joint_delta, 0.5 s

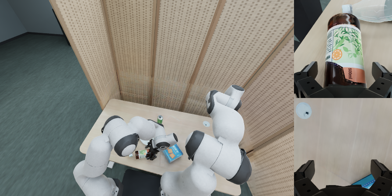R joints -11 0 -23 -112 0 111 12, 458 -564 348, 0 0 -100, -100 2 0, 85. L joints -36 29 -20 -124 25 109 140, 265 -38 47, -13 64 -75, 98 19 -1, 85. Camera -99 -39 1129, 69 2 -72, 5 -100 2

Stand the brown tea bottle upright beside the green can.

L506507506481506536490500
